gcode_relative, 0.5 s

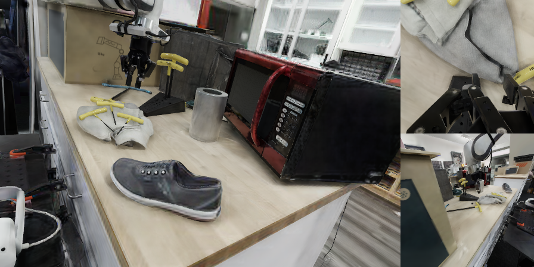R 482 144 108, -20 -16 -97, -49 87 -4, 38. Camera 144 -657 307, 61 70 -38, 79 -59 18

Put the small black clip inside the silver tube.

G91 G1 X17.1 Y36.2 Z-11.9 A3.6 B-5.9 C-5.0 S38.5
